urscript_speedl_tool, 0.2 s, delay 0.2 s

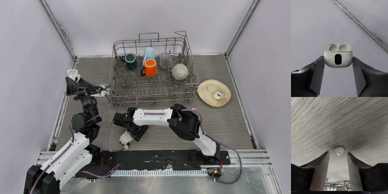R -44 920 344, 8 99 9, -80 1 61, 39. L -316 565 428, -24 -53 82, 37 73 58, 54. Camera 941, -2 86 51, 100 3 0

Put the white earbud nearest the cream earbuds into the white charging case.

speedl(in_tool([0.002, 0.000, -0.001, 0.01, -0.01, -0.02]), a=5) # right
rq_move(141) # right
speedl(in_tool([0.000, 0.000, 0.000, 0.00, 0.00, 0.00]), a=5) # left
rq_move(131) # left
